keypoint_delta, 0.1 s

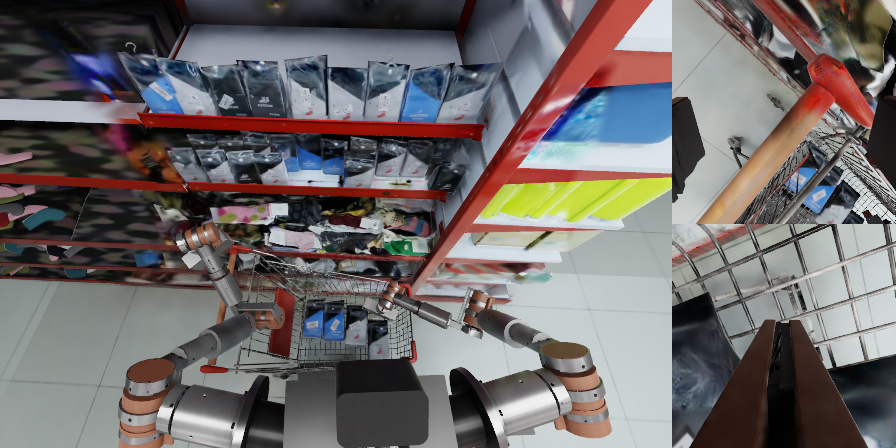R 189 1442 320, 0 99 13, 92 5 -39, 0. L -419 1008 431, -4 95 30, 76 -17 63, 72. Camera 1538, 0 88 48, 100 0 0

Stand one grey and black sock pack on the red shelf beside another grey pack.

R500500502500500501500500501 L500500500500500500500500500
